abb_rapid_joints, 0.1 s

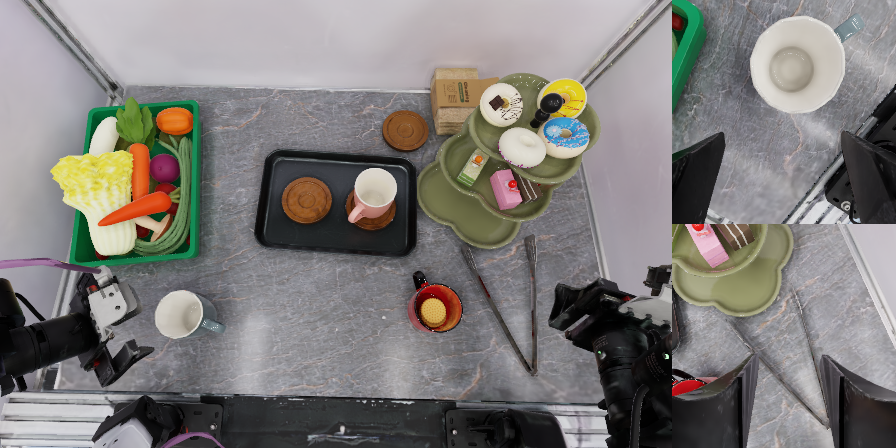R joints -7 35 47 -41 11 6, 221 -359 234, 82 -29 -49, -33 -94 0, 51. L joints 35 62 53 -81 39 89, 171 328 151, 36 -51 -78, -81 -59 1, 92. Camera 150 2 766, 31 0 -95, 2 -100 0
T_ROB_R: MoveAbsJ [-7.0,35.3,46.7,-41.2,11.3,6.1], vmax, fine, tool0;
T_ROB_R: g_MoveTo 50.7;
T_ROB_L: MoveAbsJ [35.5,62.3,53.4,-80.9,39.3,88.9], vmax, fine, tool0;
T_ROB_L: g_MoveTo 92.2;

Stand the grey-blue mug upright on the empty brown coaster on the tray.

T_ROB_R: g_MoveTo 50.1;
T_ROB_L: MoveAbsJ [37.5,63.1,49.4,-82.0,41.7,98.8], vmax, fine, tool0;
T_ROB_L: g_MoveTo 92.6;
